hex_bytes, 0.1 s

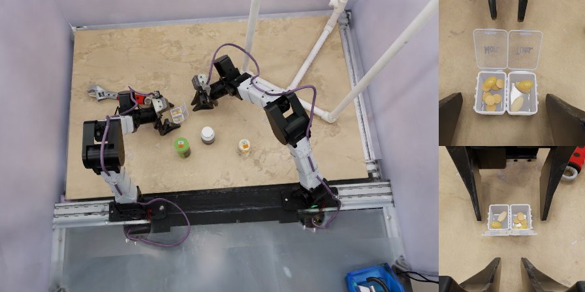R -100 1159 481, -89 34 -30, -32 1 95, 18. L -177 1194 458, 88 36 31, 34 -2 -94, 83. Camera 1215, -1 96 27, 100 1 0

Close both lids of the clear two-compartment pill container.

8008037FC800800800CA68008008008008008000D1
